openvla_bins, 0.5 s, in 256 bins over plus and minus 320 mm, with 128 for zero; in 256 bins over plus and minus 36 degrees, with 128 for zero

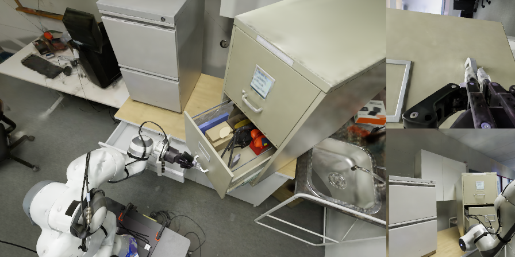R 23 181 953, 92 36 -13, -12 59 80, 11. Camera 1113, 0 -56 -83

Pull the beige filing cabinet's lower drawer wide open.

107 138 121 128 128 127 1
